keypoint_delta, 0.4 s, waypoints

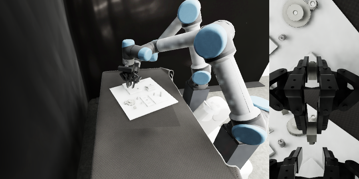R -35 621 936, -21 64 -74, -96 0 28, 30. L -45 581 903, -1 100 -3, -96 0 27, 11. Camera 696, 0 57 82, 100 1 0

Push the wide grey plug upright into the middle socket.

R500500500505500499496500501 L559527463517501509487500499
